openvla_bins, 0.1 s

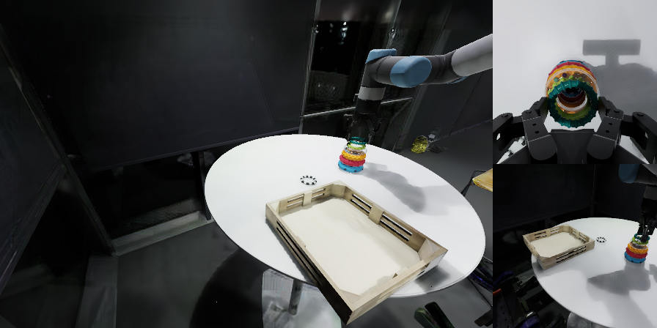R 437 -96 764, 3 87 49, 90 19 -38, 60. Camera 430, -2 -87 -49

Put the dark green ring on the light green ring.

128 128 128 128 128 128 62
